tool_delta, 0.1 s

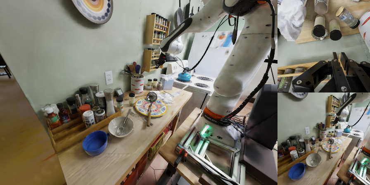R 205 195 995, -27 88 40, -83 -1 -56, 14. Camera 457, 2 45 89, 100 -5 0

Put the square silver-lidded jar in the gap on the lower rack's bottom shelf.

R506517571514503523541
